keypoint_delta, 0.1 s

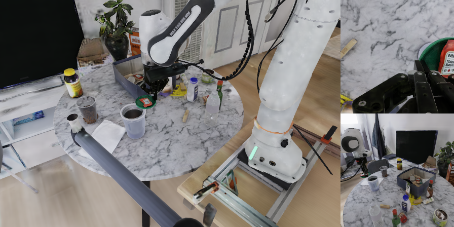R -66 596 800, 0 100 0, -88 0 -47, 2. Camera 827, 0 65 76, 100 0 0

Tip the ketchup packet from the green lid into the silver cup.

R449530560499501494505501504
